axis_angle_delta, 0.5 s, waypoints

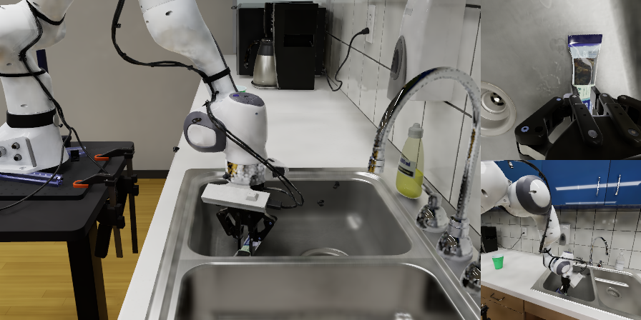R 534 -246 -109, 0 0 -100, -94 35 0, 22. Camera 513 -1184 454, 1 94 -35, 100 -1 0

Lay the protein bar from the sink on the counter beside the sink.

position: -0.1 0.6 8.2; rotation: -0.38 0.85 -0.37 0.1; gripper: 0.0
